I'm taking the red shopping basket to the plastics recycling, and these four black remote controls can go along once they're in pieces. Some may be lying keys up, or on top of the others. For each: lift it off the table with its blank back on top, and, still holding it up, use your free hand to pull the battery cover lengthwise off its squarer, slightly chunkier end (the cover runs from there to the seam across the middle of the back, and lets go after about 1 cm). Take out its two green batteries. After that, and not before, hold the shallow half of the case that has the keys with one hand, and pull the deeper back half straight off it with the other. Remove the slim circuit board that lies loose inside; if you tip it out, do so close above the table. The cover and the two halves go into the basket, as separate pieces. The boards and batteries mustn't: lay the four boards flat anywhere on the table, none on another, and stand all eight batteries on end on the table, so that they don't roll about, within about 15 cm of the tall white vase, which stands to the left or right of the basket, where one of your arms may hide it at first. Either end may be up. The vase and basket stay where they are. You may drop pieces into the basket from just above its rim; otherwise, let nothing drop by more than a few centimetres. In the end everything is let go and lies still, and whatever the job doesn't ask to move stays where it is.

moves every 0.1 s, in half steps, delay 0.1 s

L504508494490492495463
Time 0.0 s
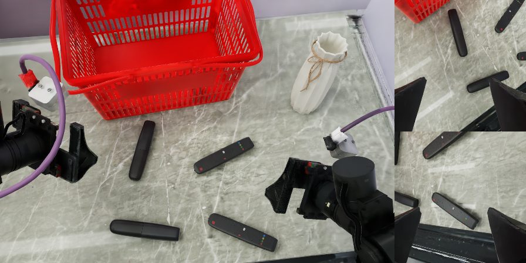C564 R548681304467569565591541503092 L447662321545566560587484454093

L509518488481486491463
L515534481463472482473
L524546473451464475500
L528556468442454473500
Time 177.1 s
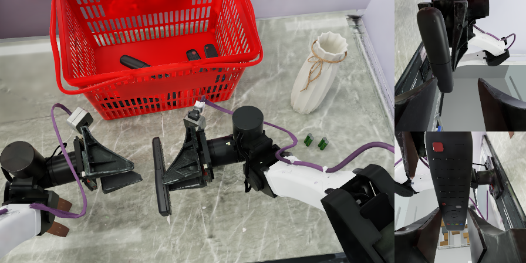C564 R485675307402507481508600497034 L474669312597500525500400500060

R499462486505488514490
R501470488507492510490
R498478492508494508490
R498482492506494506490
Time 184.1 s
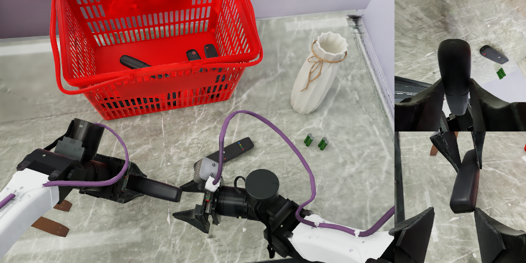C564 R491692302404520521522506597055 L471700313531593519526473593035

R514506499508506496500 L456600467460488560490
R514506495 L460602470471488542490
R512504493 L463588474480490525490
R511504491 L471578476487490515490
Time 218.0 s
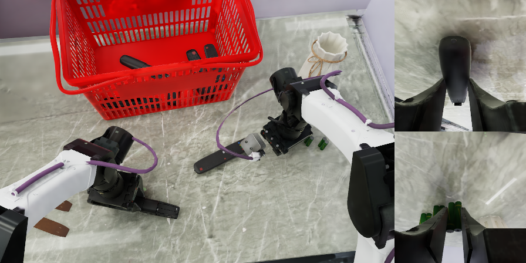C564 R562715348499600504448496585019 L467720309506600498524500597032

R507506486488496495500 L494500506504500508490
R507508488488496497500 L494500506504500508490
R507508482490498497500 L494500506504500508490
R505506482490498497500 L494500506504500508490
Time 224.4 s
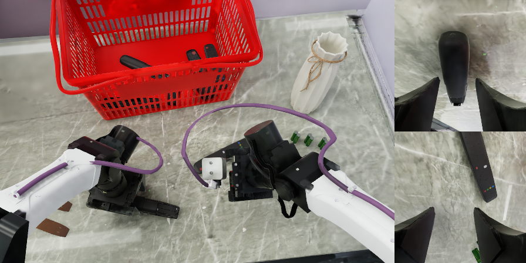C564 R527702319454584530499466594054 L467718309501600500524500597054

R346468461490518600500
R346462457486512601500
R346456455480504599500
R344452455476496599500
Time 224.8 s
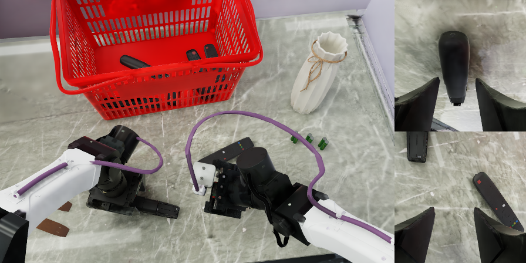C564 R509703311428562531521477595054 L467718309501600500524500597054

R350482465479492585500
R359510474482492571500
R382524489493494552500
R404522500502496538500
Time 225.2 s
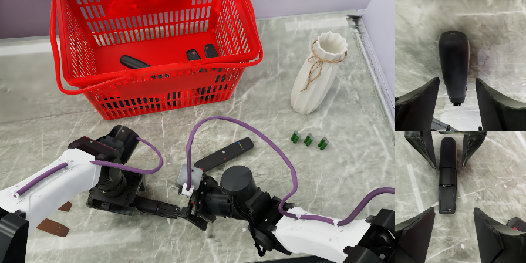C564 R489708305412541523525499597054 L467718309501600500524500597054

R425502512508498531500
R435484522514500527500
R451470521515500523500
R467470514513500519500
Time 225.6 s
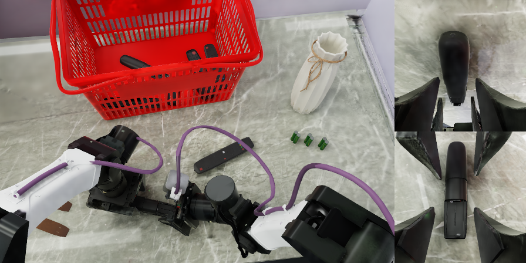C564 R481716305408534521524504597054 L467718309501600500524500597054

R477472509511500515500
R482476507511500511500
R484482505510500509500
R484484505510500509500
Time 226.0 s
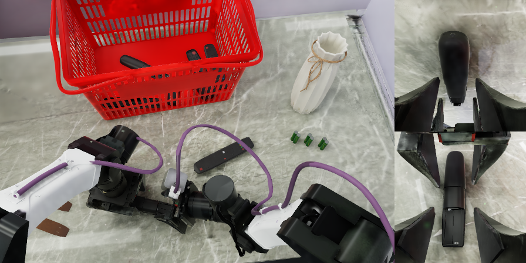C564 R479714306407531522524503597054 L467718309501600500524500597054

R486484505508500508500
R490488505506500506500
R496492504
R498494502
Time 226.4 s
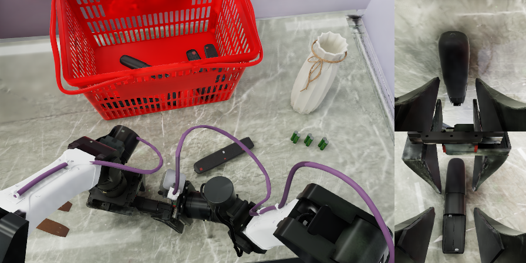C564 R477712306406527522523501597054 L467718309501600500524500597054

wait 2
R502504498
R502506498
R502504498
R502504498
R502504498
R502504498
R502504498
R502504498
R502504498
R502504498
R502504498
R502504498
hold
R494508500 L500504498
R488512501 L500506498
R480522503500502498500 L500508498
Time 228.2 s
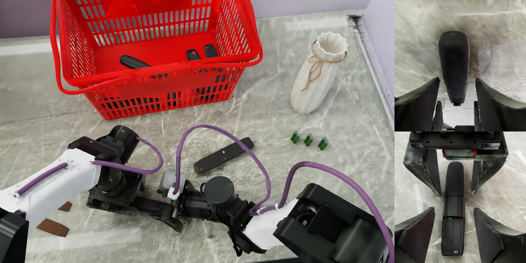C564 R477712306406526522523500597054 L467718309501600500524500597054

R475524509 L500510498500502500500
R479522511 L500510498
R487518511502504504500 L500512496
R491504512504504506500 L500512498
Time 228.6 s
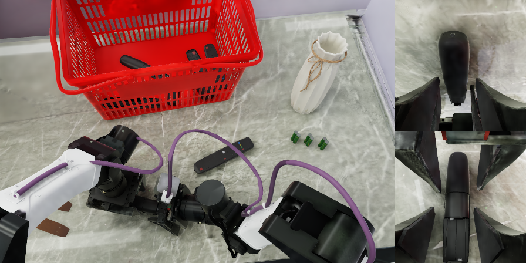C564 R475718306407530521523501597054 L467718309501600500524500597054

R491502510504502506500 L498512498
R494502508 L498512498
R496502506 L498512498
R498502504 L498512496
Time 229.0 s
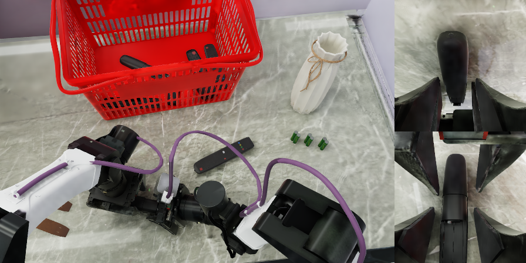C564 R474719307406527523523500597054 L467718310501600500524499597054

R498502504 L498512494
R498502504 L496510492
R498502504 L496508494
R500502504 L498504496
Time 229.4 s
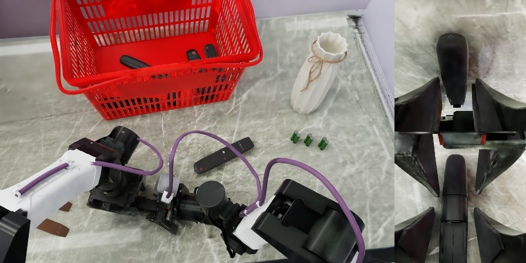C564 R474719307406527523524500597054 L467719309501600500524500597054

hold
hold
R502502502500502500460 L500500500500500500460
R502502500500500500460 L500500500500500500460
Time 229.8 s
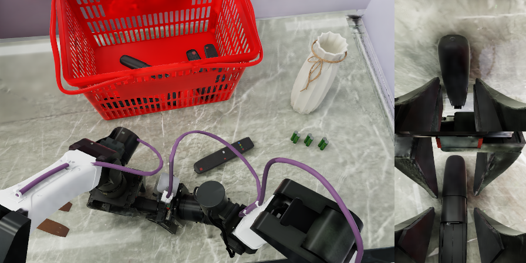C564 R473719307406526523524500597049 L467720309501600500524500597049

R502502502500500500460 L500500500500500500460
R502504500500500498466 L500500500500500500469
R502502500500500498466 L500500500500500500469
R502502500500500498466 L500500500500500500469
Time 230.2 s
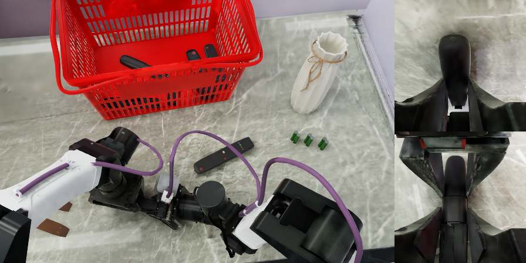C564 R473719307406526523524500597034 L467720309501600500524500597032

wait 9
R523554485487502481490
R546606469474502464490
R573652450461504448490
R600692432450504431490
R634730408439506414490 L500494500
R667768384426506395490 L500488500
R667766384426506397490 L498482500
R665764384428506398490 L498476500
R663756385430506400490 L494468502
R663756385430506400490 L492462504
R665756386430506400490 L488456503
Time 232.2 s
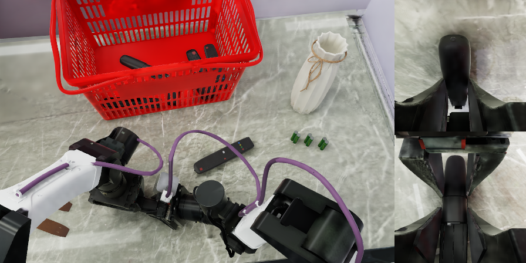C564 R473719307406527523524500597034 L467720309500600500524500597032

R665756386430508400490 L482450505
R667756384430508402490 L486450503
R669754384430508402490 L488452503
R669752386432508402490 L492454502
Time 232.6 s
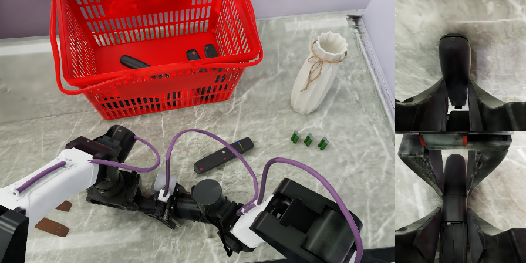C564 R472719307406527522523500597034 L466719309501600499524501597032

R669752386432508402490 L492462502
R669752386430508402490 L494470504
R669752386430508402490 L496470504
R669752386430508402490 L496472504
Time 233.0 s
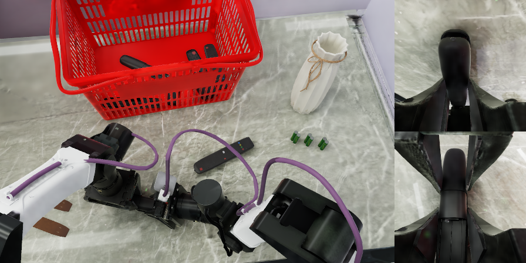C564 R472719307406527522523500597034 L465716309502600499525501597032

R669752386430508402490 L498480504
R669752386430508402490 L498492504
R669752386430508402490
R671754386430508402490 L500504504
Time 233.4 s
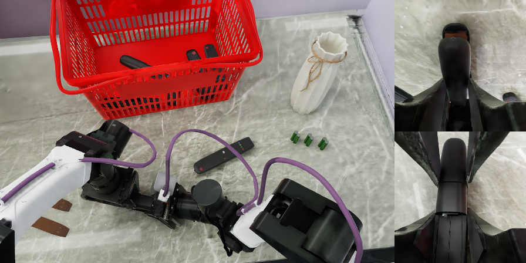C564 R472719307406527522523500597034 L465713309502600500525500597032

R669752386430508402490 L500504504
R669752386430508402490 L500504504
R669752386430508402490 L500504504
R669752386430508402490 L500504504
R671752386430508402490 L500504502
R669752386430508402490 L500504502
R669752386430508402490
R669752386430508402490
R669752386430508402490
R669752386430508402490
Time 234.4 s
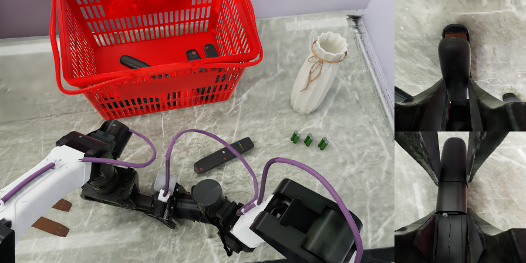C564 R472719307406527522523500597034 L465713309501600500525500597032

R669752386430508402490
R669752384430508402490 L476494503
R671752386430508402490 L451486507
R669752386430508402490 L428456524
R669752386430508402490 L422428535
R629704413444508423490 L457390558502506500490
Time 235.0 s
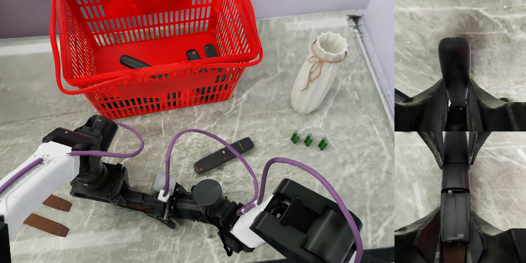C564 R472719307406527522523500597034 L457712312501600498522502598032

R592658441459506443490 L490370574504508498490
R560604463474504464490 L506360560512508497490
R535562482485504481490 L504372530510506495490
R521526489494502494490 L490372501521504491490
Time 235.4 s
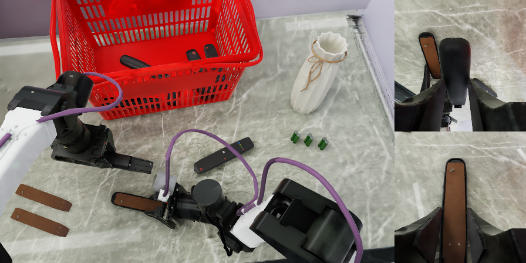C564 R472719307406527522523500597034 L454691327503600509522491597032

R508492498502502504490 L484358497533502488490
R510494499 L481344515551500483490
R510498497 L484330533563500482490
R510498497 L496342566569502480490
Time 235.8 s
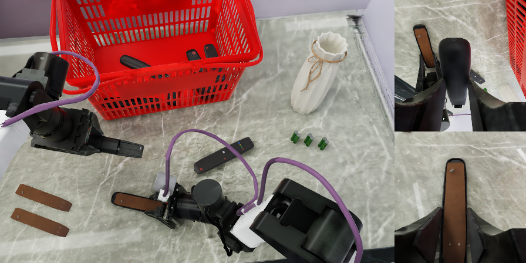C564 R472719307406527522523500597034 L450673329505597524520475595032

R510498497 L504360596571504480490
R510498497 L514384629573504482490
R510498497 L517394649577504483490
R508498496 L524406668577506485490
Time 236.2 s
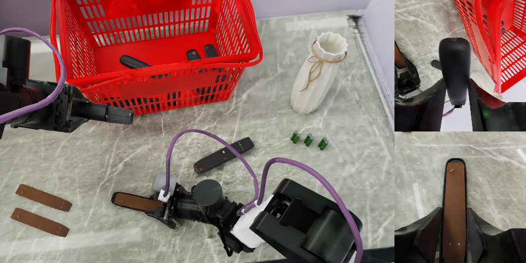C564 R472719307406527523523500597034 L448656340510585551516448584032

R506498496 L527416680577506485490
R504498498 L531438682563506488490
L534452676555506489490
L535460654543506492490
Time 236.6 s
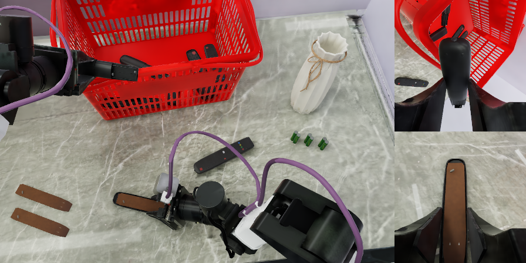C564 R473719307406526523524499597034 L450652362513570570513429569032

L534466632535506492490
L532464600526506494490
L527460580524504493490
L523458549520504493490
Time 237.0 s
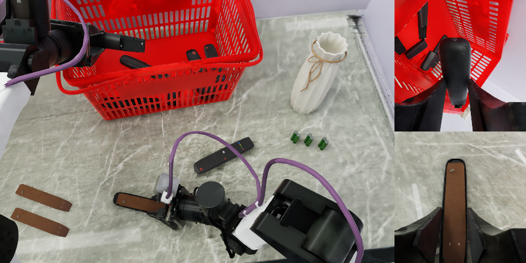C564 R473719307406526523524500597034 L452655380514565575513424564032

L522456531520504493490
L521456521518504495490
L521456519518504495490
L521456519518504495490
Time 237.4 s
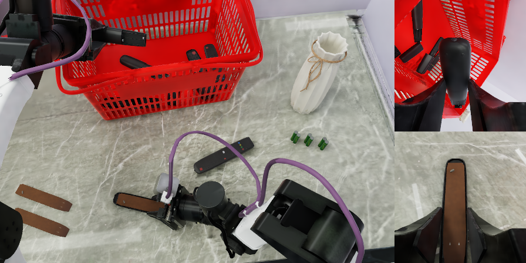C564 R473719307406527523524500597034 L452655383514564576513423563032

L521458517516506495490
L519462517516504495490
L517472513512504495490
L514488507506504496490
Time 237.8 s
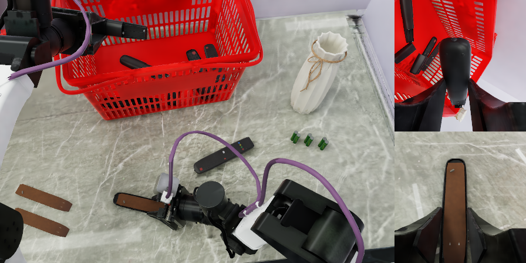C564 R474719307407527523524500597034 L453651385515559579512419558032

L508498502
L502504500
L500504498
hold
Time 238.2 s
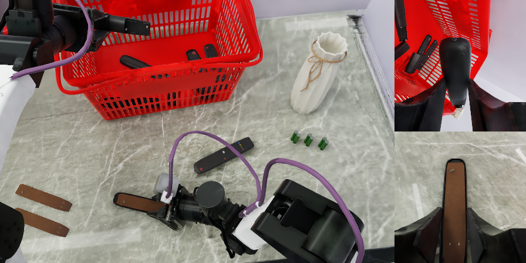C564 R474719307407527523524500597034 L455650385517557580512418556032

hold
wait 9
L498502498500500500515
L498502498500500500515
L498502498500500500515
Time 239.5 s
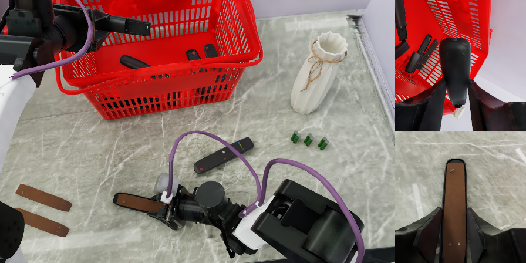C564 R474719307407527523524500597034 L455650385517557580512418556038

hold
hold
hold
hold
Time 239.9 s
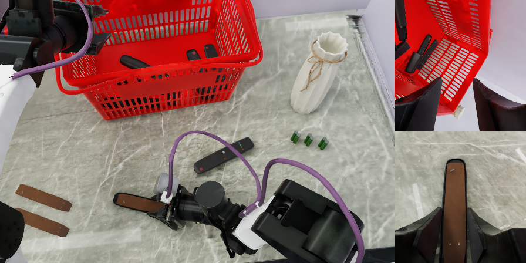C564 R474719307407527523524500597034 L455650385517557580512418556046

L498502472494500500500
L495502446488500501500
L495500424484502501500
L493488409484502501500
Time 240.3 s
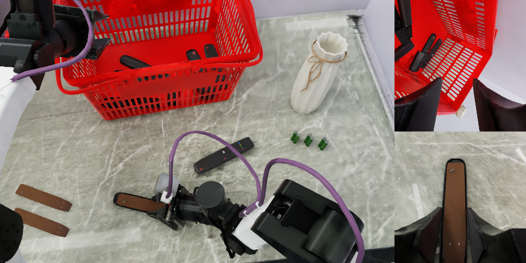C564 R474719307407527523524500597034 L455652383517560578512420559046

L491486407484502501500
L493494407482502501500
L493508407478502501500
L493518407474502500500
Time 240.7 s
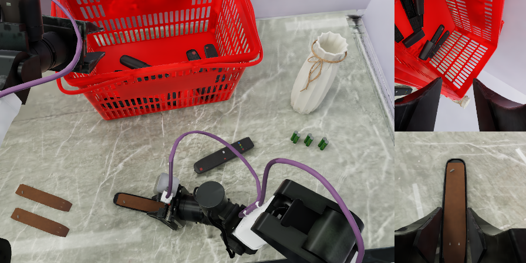C564 R474719307407527523524500597034 L454648371518564575513423562046

L493520407474502502500
L493520407474502502500
L495528381468502502500
L494536357460502504500
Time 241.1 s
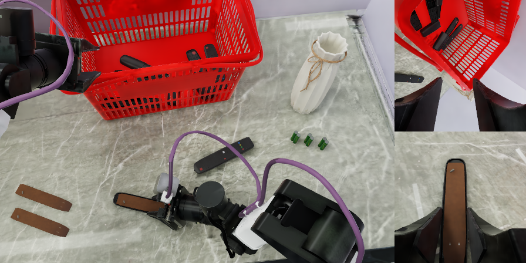C564 R474719307407527523524500597034 L453649359518570569513429569046

L497552340454502505500
L502562334449504507500
L509590340443504509500
L513610350439502512500
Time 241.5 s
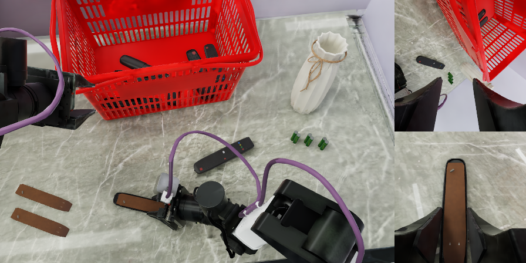C564 R474719307407527523524500597034 L452653338518581556516441579046

L518634373439502514500
L519644389441500517500
L517650411447498519500
L518650429451496521500
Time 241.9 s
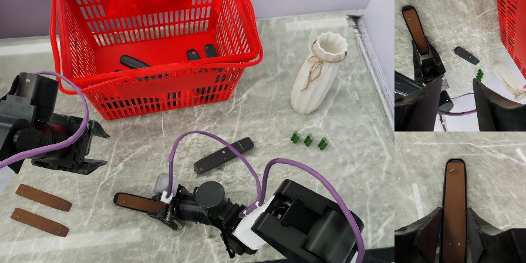C564 R474719307407527523524500597034 L458674318516594529522468592046

L519652451457496523500
L524658469459496524500
L525656481465496522500
L525650483471496520500
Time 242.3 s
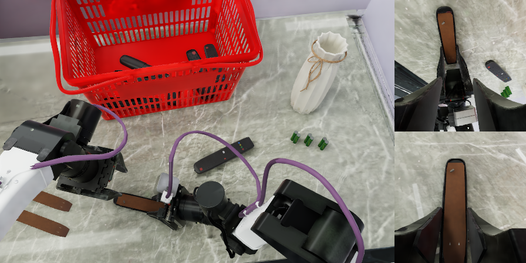C564 R474719307407527523524500597034 L462693311509599510525488596046

L525628487483496515500
L523610489489496511500
L517584491495496510500
L512568495498496508500
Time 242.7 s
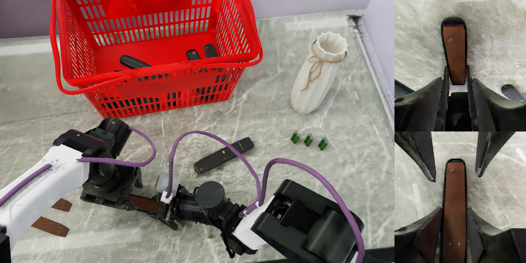C564 R473719307407527523524500597034 L468712309505600500526498597046

L502546492497496510500
L495532490495496510500
L489522487493496512500
L485522483491498512500
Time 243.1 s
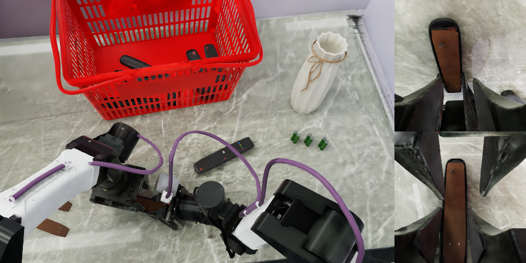C564 R473719307407527523524500597034 L470716311506600503525496597046

L483522481491498512500
L483522479491498512500
L485520479491498512500
L489512483493500510500
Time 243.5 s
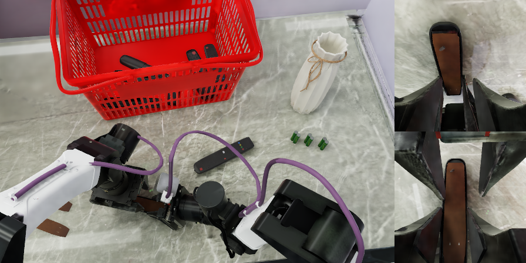C564 R473719307407527523524500597034 L469717310504600502524497597046

L493506490494500506500
L494500492
L496498496
hold
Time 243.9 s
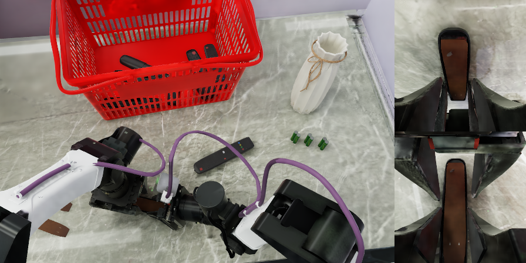C564 R473719307407527523524500597034 L468719309501600500524500597046

L500496502
L502496504
L502496506
L502496506
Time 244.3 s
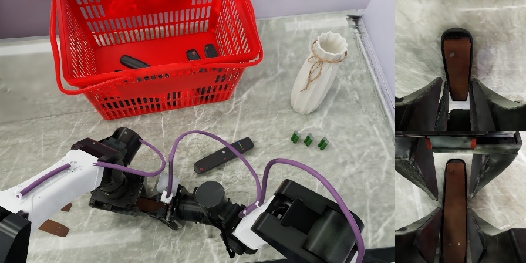C564 R473719307407527523524500597034 L468719308500600499524501597046

L502496506
L504496506
L504496504
L504496504
L504496504
L504496504
L504498504
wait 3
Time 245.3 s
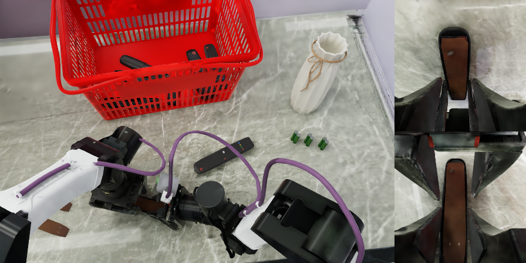C564 R473719307407527523524500597034 L468718309501600499524500597046

L500504498500500500487
L500508500500500500487
L498508500500500500491
L498508500
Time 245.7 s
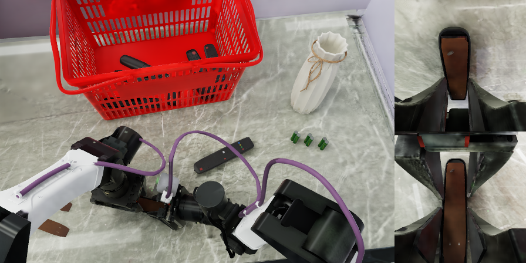C564 R473719307407527523524500597034 L468718309501600499524500597034

L500510500
L500510498
L500510500
L500508500
L498508498
L498506496
